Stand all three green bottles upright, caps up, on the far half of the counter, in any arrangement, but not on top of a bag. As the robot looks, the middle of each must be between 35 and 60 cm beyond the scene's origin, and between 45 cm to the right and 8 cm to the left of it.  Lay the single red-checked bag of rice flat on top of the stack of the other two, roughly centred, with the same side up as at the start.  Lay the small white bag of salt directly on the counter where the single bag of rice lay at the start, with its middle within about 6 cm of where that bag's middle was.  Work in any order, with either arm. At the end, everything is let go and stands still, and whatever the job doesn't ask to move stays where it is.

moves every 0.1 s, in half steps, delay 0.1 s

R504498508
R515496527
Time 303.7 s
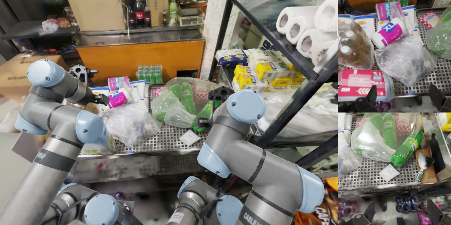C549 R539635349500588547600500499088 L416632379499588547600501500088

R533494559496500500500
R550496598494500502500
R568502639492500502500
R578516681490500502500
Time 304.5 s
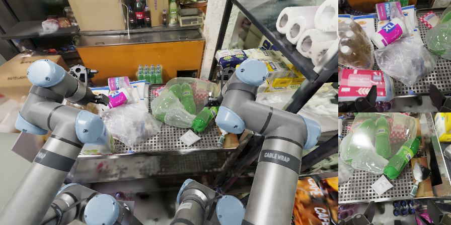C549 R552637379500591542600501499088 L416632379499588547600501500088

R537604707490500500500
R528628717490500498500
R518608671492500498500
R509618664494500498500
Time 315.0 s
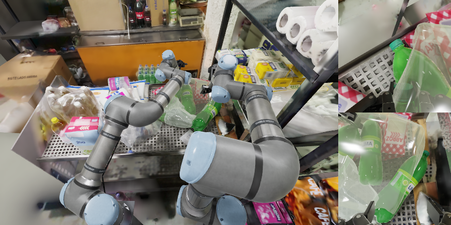C549 R557669428500594535600500499088 L517711503529594518585483450032

L500496500500500500468
L500496500500500500468
hold
hold
hold
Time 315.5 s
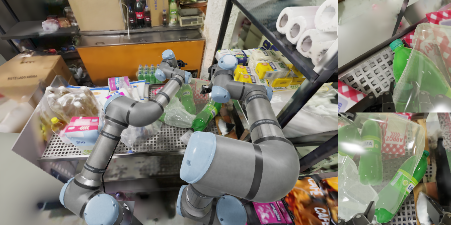C549 R557669428500594535600500499088 L517710503529594518585483451032

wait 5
L500488498504500498490
L498476496506502498490
L498466494510502498490
L496458494510502498490
L496454492512500497490
L496452492512500497490
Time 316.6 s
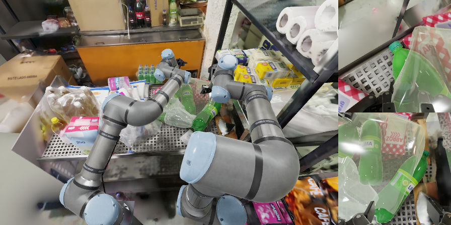C549 R557669428500594535600500499088 L516707503530593521585484450032

L496450492512500497490
L496450492512500497490
L494450490512500497490
L493452488512500497490
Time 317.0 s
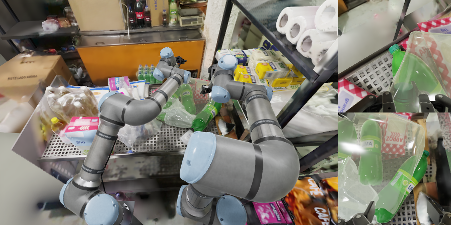C549 R557669428500594535600500499088 L516701502531592525585485449032

L491452486512500497490
L491452484512500497490
L491452484512500497490
L491452484512500497490
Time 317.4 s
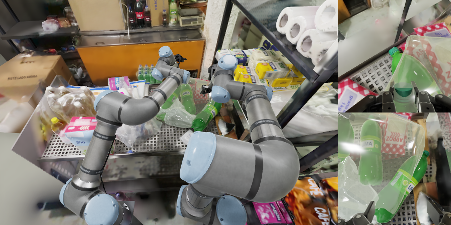C549 R557669428500594535600500499088 L515695500532590530585487448032

L491452484512500497490
L491454484512500497490
R496502504 L491454482512500497490
R492504508498500502500 L489456480512500497490
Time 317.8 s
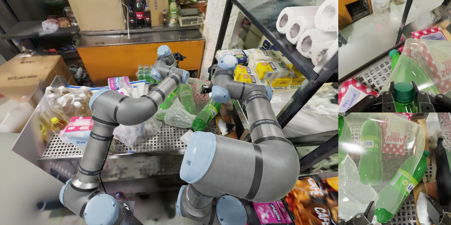C549 R557669428500594535600500499088 L514689498533588534584488448032

R489506515 L489456478512500497490
R489508519498502504500 L487456477512500497490
R487508519 L487456477512500497490
R487508519 L487456477512498497490
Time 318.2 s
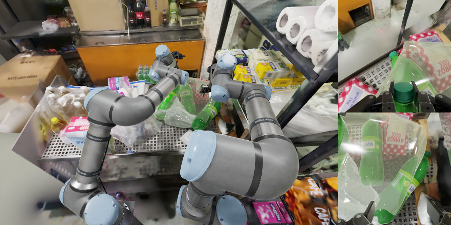C549 R556670430500594534600501499088 L513684496534586538584490447032

R487508519500502504500 L487456477512498497490
R487508519 L487458477514498497490
R483512525500502504500 L487458475512498495490
R479514531500504506500 L485460475512498495490
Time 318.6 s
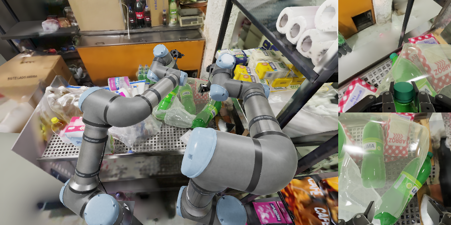C549 R554671432499594534600502498088 L511679493535583543585492447032

R476516535498504506500 L485462473512498495490
R474516537498504508500 L485462473512498497490
R472516539498504508500 L485462471512498497490
R472516539498504508500 L485462471512500497490
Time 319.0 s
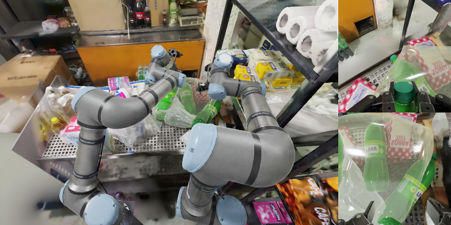C549 R551672436497594534600505497088 L509674490536581547585493448032

R472516539500504508500 L483462471512500497490
R472518539500504508500 L483462471512500497490
R472518539500504508500 L483464469512498497490
R472518539500504508500 L483466467512498495490
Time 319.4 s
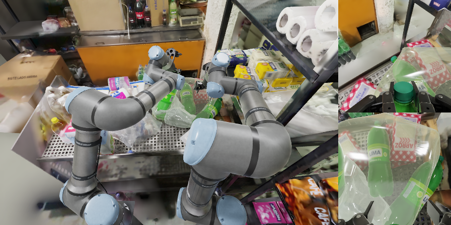C549 R548674440494594534600508495088 L507670486537578551585494448032

R474518539498504508500 L483468467512498495490
R474516539498504508500 L480470465512498495490
R474516539498504506500 L480470465512498495490
R472518539500504506500 L480470465512498495490
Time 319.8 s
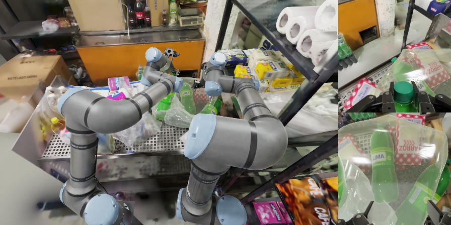C549 R545676445492594534599511493088 L505666482537575555585496448032

R472518539500504506500 L480470465512498497490
R472518539500504508500 L480470465512498497490
R472518539500504508500 L480472463512496497490
R472518539498504508500 L478474463512496495490
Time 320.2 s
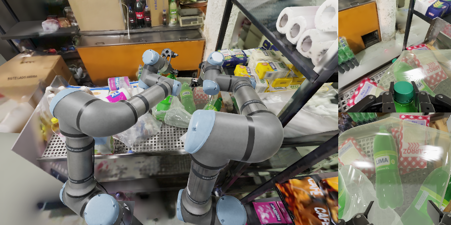C549 R542678449490594534599514492088 L503663478538571559586497448032

R472518539498504508500 L478476463512496495490
R472518539498504508500 L478478461512498495490
R472518539498504508500 L478478461512498495490
R472518539500504508500 L478478461512498495490
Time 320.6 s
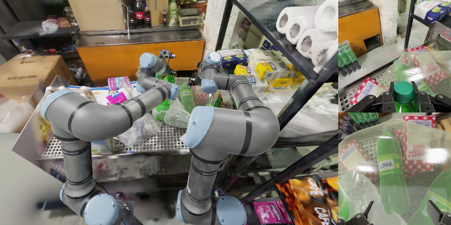C549 R538680454487593533598517490088 L500660474538568563586498449032

R472516539500504508500 L478478461512498495490
R472516539500504508500 L478478461512496495490
R472518539500504506500 L478480461510498496490
R472518539498504506500 L478482459510498496490
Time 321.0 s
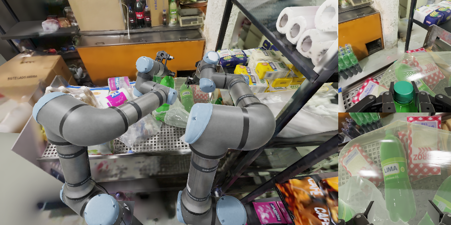C549 R535682459485593534597520488088 L498657469539564566587499450032

R472518539498504506500 L476484459510498498490
R472518539498504508500 L476484459510498498490
R472518539498504508500 L476486459510498498490
R472518539498504508500 L476486459508498498490
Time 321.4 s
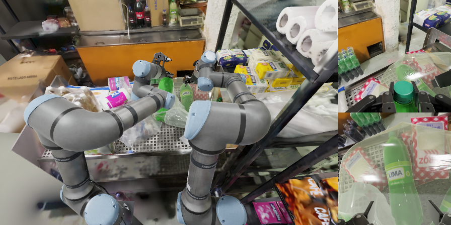C549 R531684463483593534597523487088 L495655464539561569587499451032

R474518539500504508500 L476488457508500496490
R474518539500504508500 L476488457508500496490
R474518539500504508500 L476486459506502496490
R472518539500504508500 L476486459504506498490
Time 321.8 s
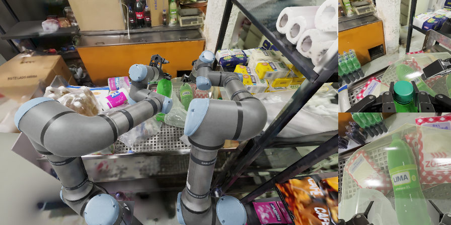C549 R528686468480592534595526485088 L492653459540558571587500451032

R472518539498504508500 L476484459504508500490
R472518539498504508500 L476482461502510500490
R472518539498504506500 L476480461502512500490
R472518539498504506500 L476478461502512500490
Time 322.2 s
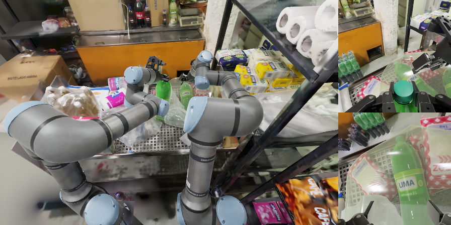C549 R525688473478591534594529484088 L490652454543557570586500448032

R472518539498504506500 L476476459502512500490
R472520539498504508500 L476476459502512500490
R472520539500504508500 L476476461502512500490
R472520539500504508500 L478478463500512500490
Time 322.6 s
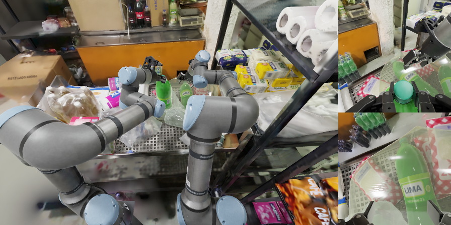C549 R522690477476591534593531482088 L487650449546557568583500444032

R472518539500504508500 L478478465500512500490
R472518539500502508500 L478478465500512500490
R472518539498502508500 L480478465502510498490
R472518539498504508500 L480480465502510498490
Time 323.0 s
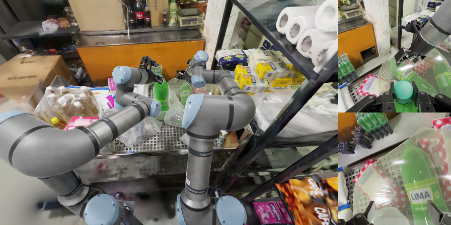C549 R518692482474590535592534481088 L485647445549557566580500440032

R472518539498504508500 L480480465502510498490
R472520537498504508500 L480480465502512500490
R472520537498504506500 L485484473500508500490
R472520537498504506500 L489488482500506500490
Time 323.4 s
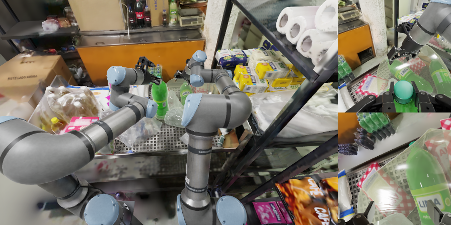C549 R515693487471589535590537479088 L482645441552556564577500437032

R472520537498504506500 L494490490
R472520537500504506500 L496494496
R472520537500502506500 L498494498
R472520537500502506500 L498496498
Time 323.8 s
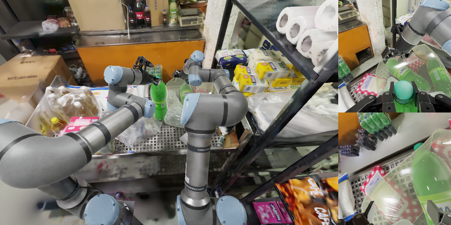C549 R512696491470589535589539478088 L481645439554557563576500435032

R472520537500502506500 L498496500
R472520537498504506500
R470520537498504506500
R470522535498504506500
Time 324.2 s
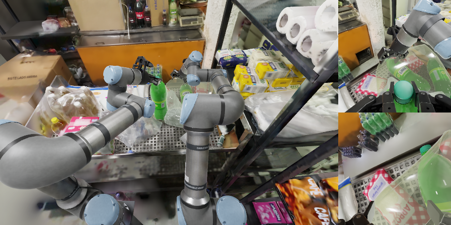C549 R508698496468588535588541477088 L481644439554556563576500435032

R470522535
R467524533
R467524533500502504500
R467524533
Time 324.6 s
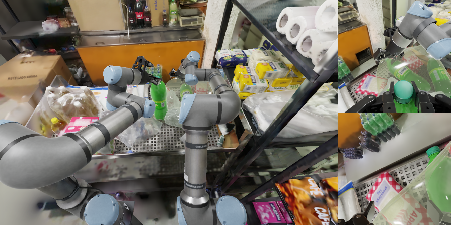C549 R505700500467587535587543476088 L481644439554556563576500435032

R467524533
R469524533500502504500
R469524533
R467524531
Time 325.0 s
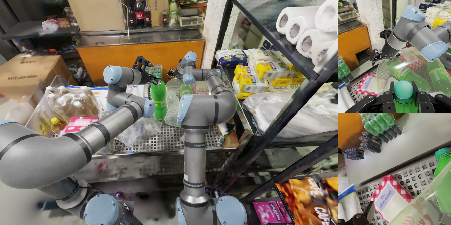C549 R501702504466587536586544475088 L481644439554556563576500435032

R467526529
R469524527
R471524525
R475522523
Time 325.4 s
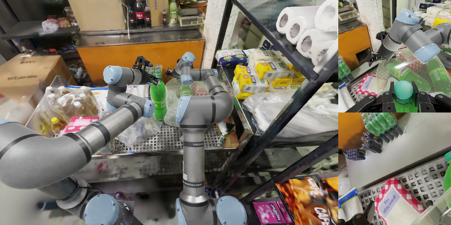C549 R497705508465586536586545475088 L481644439554556563576500435032

R477520521
R479520519
R481518517
R483516515
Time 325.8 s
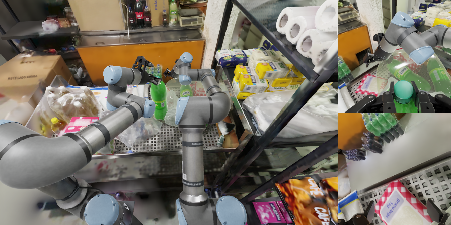C549 R494707510465586536586545475088 L481644439554556563576500435032

R485516515
R485514513
R488512511
R488512509
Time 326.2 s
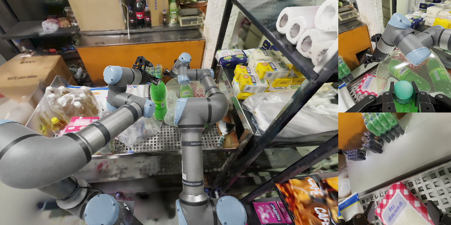C549 R492708512465586536586545475088 L481644439554556563576500435032

R490510508
R490510508
R492510506
R492510506
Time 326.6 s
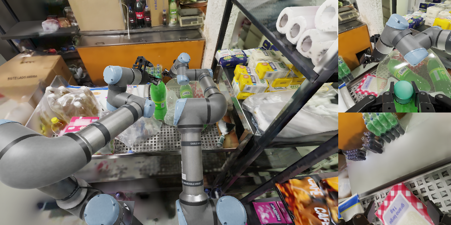C549 R491709513465586536586545475088 L481644439554556563576500435032

R494510506
R494510506
R494508504
R494508504
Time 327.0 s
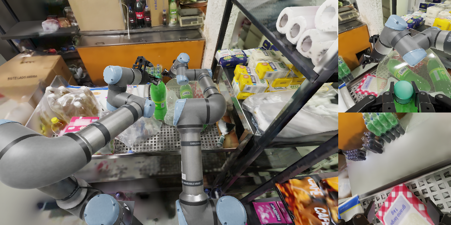C549 R490710514465586536586545475088 L481644439554556563576500435032

R494508504
R494508504
R494508504
R494508504
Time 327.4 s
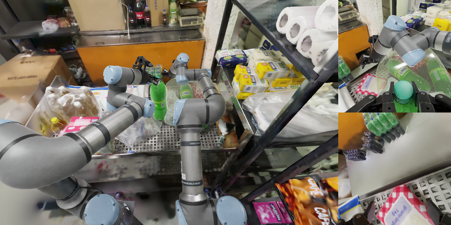C549 R489710514465586536586545475088 L481644439554556563576500435032

R494510504
R494510504
R494508504
R496508502
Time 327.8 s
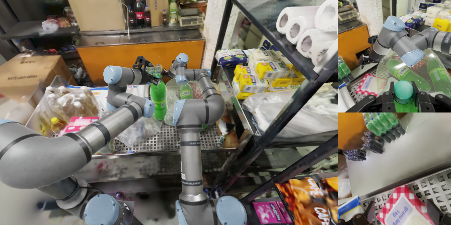C549 R489710515465586536586545475088 L481644439554556563576500435032

R498506502
R500506500
R500504500
R500504500
hold
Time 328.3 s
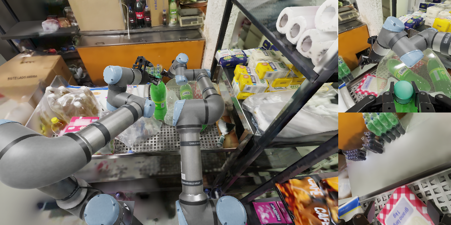C549 R488711515465587536586545475088 L481644439554556563576500435032

hold
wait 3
R496510506500502502500
R495520512500504502500
R491528518500506502500
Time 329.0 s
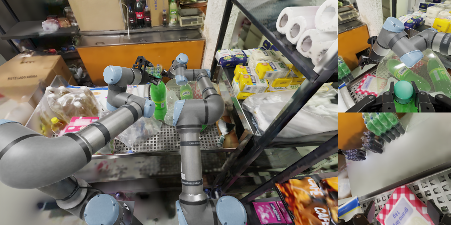C549 R488712515465587536585545474088 L481644439554556563576500435032

R489534523500506500500
R489538525500508500500
R489540525500508500500
R489540525500508500500
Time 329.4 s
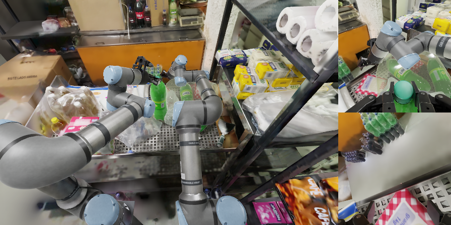C549 R487716518466587537585545472088 L481644439554556563576500435032

R491532520500506500500
R493534516
R495536512
R494540510
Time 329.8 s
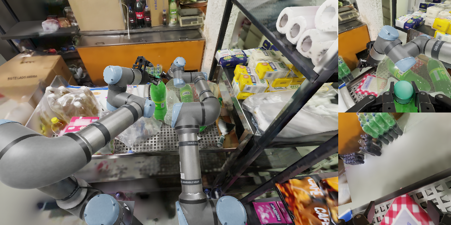C549 R486720520467587537584545470088 L481644439554556563576500435032

R496544508
R496546506
R496538504
R492530496
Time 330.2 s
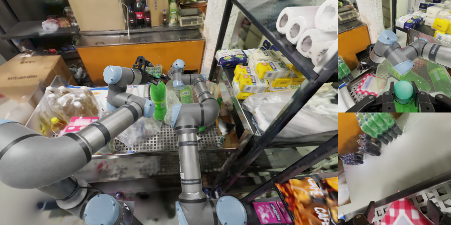C549 R485725521467587537584545469088 L481644439554556563576500435032

R487520489
R483514479
R479510469
R481498473
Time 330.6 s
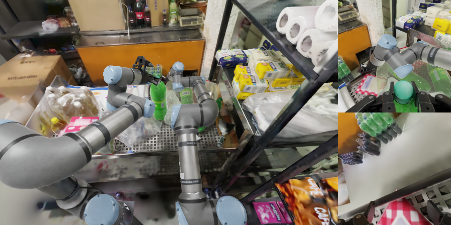C549 R484729520467587537584545469088 L481644439554556563576500435032

R479494471
R477494469
R479494473
R483502477495502484500
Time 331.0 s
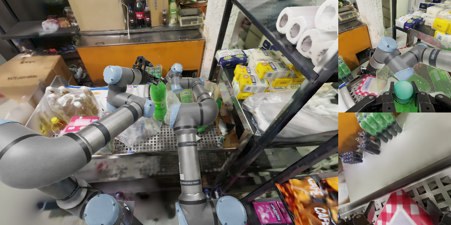C549 R482730517467587537584545469088 L481644439554556563576500435032

R487510483491502470500
R491518488486502457500
R494524494484502447500
R496528492484500449500
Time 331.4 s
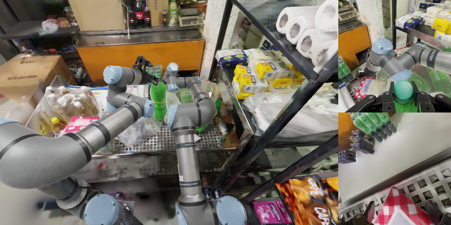C549 R480730515476591535587536467088 L481644439554556563576500435032

R498524490484500455500
R499518478485498469500
R501512468483498483500
R502508458484498493500
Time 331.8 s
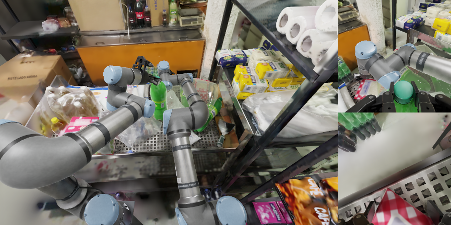C549 R480733513494596528592516465088 L481644439554556563576500435032

R504504454482498501500
R504502450482498503500
R504496450482496505500
R506496450482498507500
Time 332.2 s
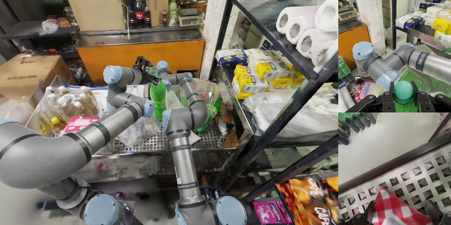C549 R480735508495598521593512465088 L481644439554556563576500435032

R508496450482498507500
R508496448482498507500
R508496448484498507500
R506494448484498507500
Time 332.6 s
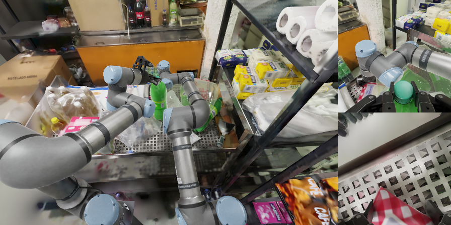C549 R480735502493599514593512465088 L481644439554556563576500435032

R506494450484498507500
R506494450482498507500
R506494450482496507500
R506494450482496507500
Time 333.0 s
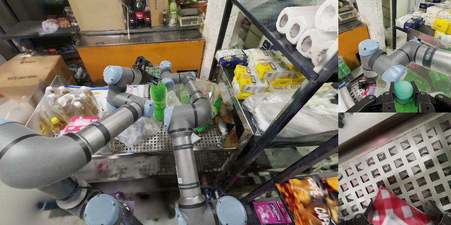C549 R481735496490599507593512465088 L481644439554556563576500435032

R506494450484496507500
R506494462488498505500
R507492466488498505500
R505492468490500504500
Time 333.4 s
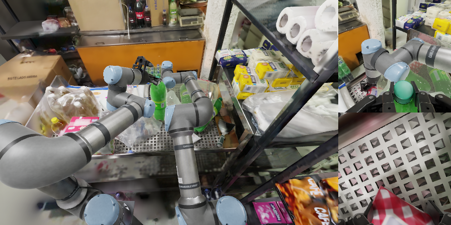C549 R481735490487599500593512465088 L481644439554556563576500435032

R505480478492500504500
R503468488
R502458498
R502450504
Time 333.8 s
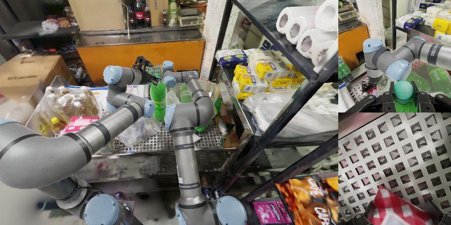C549 R482734487486599496593512465088 L481644439554556563576500435032

R502444510
R502442510
R502448510
R502458508
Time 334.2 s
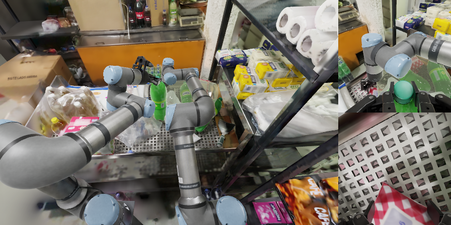C549 R482729487486599495593512465088 L481644439554556563576500435032

R502470506
R502480504
R502488504
R502490504
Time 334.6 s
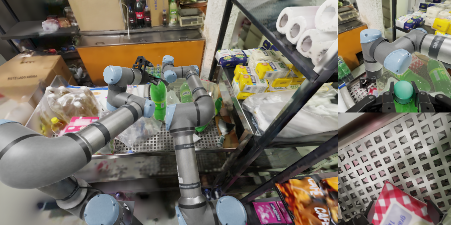C549 R482726488486599495593512465088 L481644439554556563576500435032

R502492502
R500494502
hold
hold
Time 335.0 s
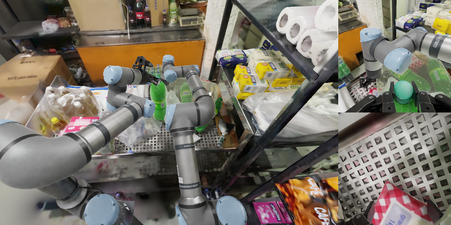C549 R482725488485599496593512465088 L481644439554556563576500435032

hold
hold
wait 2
R512502497498508498482
R524502495498516498482
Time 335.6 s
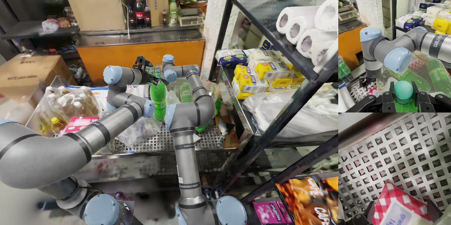C549 R482724489485599496593512465088 L481644439554556563576500435032

R536502492496522498482
R544504490496528498490
R548502490494530498495 L498496504
R550502490494532498500 L496494508
